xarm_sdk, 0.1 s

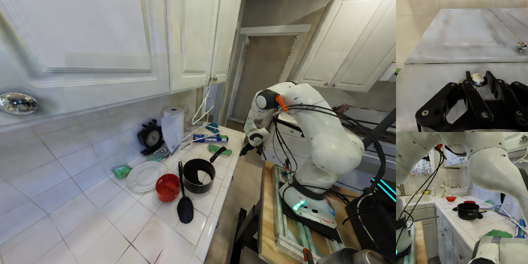R 316 -399 -137, 38 0 -93, -1 100 0, 32. Camera 321 561 584, 39 -76 -51, -87 -49 7
arm.set_servo_cartesian([315.8, -399.1, -136.7, -179.9, 22.2, -179.5])
arm.set_gripper_position(310)

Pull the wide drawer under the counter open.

arm.set_servo_cartesian([263.1, -398.6, -135.6, -180.0, 16.6, -179.6])
arm.set_gripper_position(0)
